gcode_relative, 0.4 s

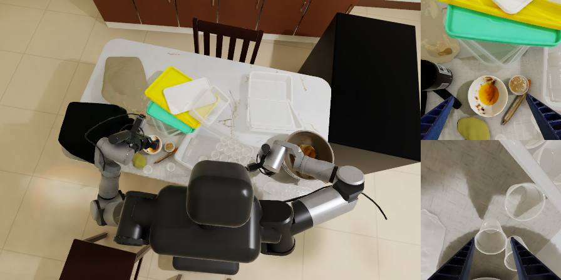R 268 -278 44, 0 -1 -100, 94 35 0, 51. L 341 313 171, 53 -15 -84, -28 -96 0, 103. Camera 28 -2 1201, 30 1 -95, 8 -100 1

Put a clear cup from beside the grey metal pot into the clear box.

T1 G91 G1 X-0.3 Y0.3 Z-0.2 A0.5 B-0.1 C0.1 S42.1
